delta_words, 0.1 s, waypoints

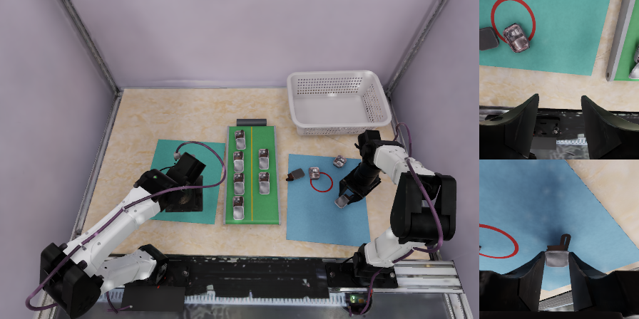R 327 920 393, 0 100 -2, 62 -1 -79, 33. L -179 834 332, 0 93 38, 100 0 0, 55. Camera 954, -3 86 51, 100 3 0

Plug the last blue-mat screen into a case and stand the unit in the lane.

R left 3 up 45 away 116 tipaway 14 ccw 9 tipright 12 close 15 L up 1 away 1 tipaway 0 close 1
